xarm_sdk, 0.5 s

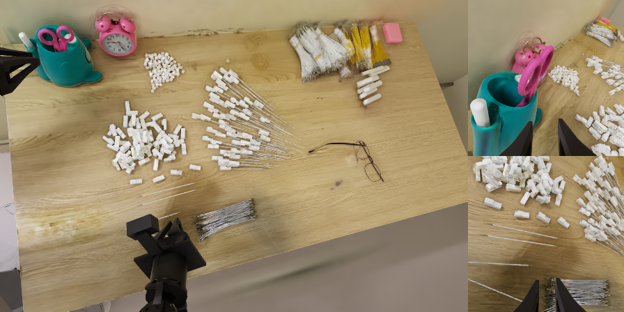R 467 -170 120, 55 49 -68, 83 -33 44, 14. L 454 238 153, 94 -2 -34, 8 -96 28, 21. Camera 407 -173 776, 35 5 -94, 72 -65 24
right.set_servo_cartesian([466.8, -170.1, 120.0, 146.9, -36.2, 89.4])
right.set_gripper_position(130)
left.set_servo_cartesian([453.6, 237.6, 153.3, 140.3, -64.0, 41.4])
left.set_gripper_position(201)

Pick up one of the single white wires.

right.set_servo_cartesian([480.4, -156.2, 115.9, 150.8, -23.7, 105.6])
right.set_gripper_position(128)
left.set_servo_cartesian([453.4, 239.1, 153.1, 140.4, -63.9, 41.4])
left.set_gripper_position(206)
